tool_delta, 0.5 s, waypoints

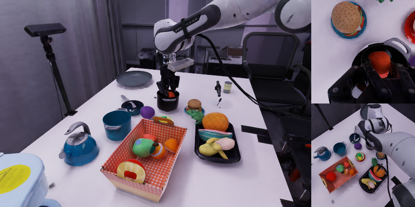R 70 417 798, 12 98 -14, -74 0 -67, 40. Camera 494, 0 50 87, 100 1 0

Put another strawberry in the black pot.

R500500500500500500521
